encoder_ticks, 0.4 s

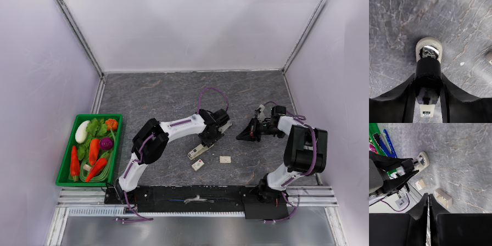R joints -13 94 47 -36 -53 8, 260 -218 76, 26 77 -58, -17 -56 -81, 0. L joints -56 126 98 -49 0 -3, 245 -67 35, 14 -21 -97, -80 -60 1, 28. Camera -162 16 963, 49 3 -87, 0 -100 -3
1900,3113,2578,1636,1442,2143,0,1412,3477,3166,1487,2047,2014,28

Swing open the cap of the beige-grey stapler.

1961,3115,2553,1747,1456,2243,0,1433,3443,3171,1479,2039,1957,0
